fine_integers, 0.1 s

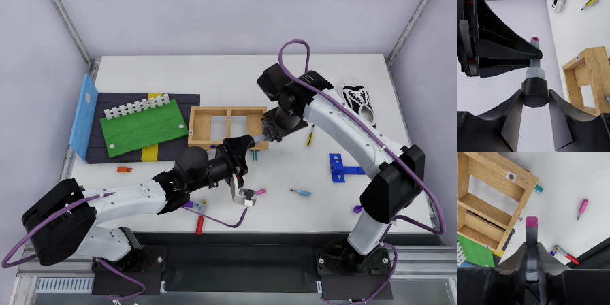R 292 -76 197, 28 2 -96, -87 -42 -26, 12. L 258 -15 201, 48 -86 -18, -11 15 -98, 31. Camera -181 12 955, 48 2 -88, 1 -100 -2
29153,-7615,19693,-24963,15864,-3392,1189,25760,-1528,20072,-5788,21279,-17801,3100

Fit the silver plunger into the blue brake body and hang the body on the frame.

29160,-7372,19701,-24928,15791,-3385,3220,25770,-1516,20086,-5789,21280,-17801,1806
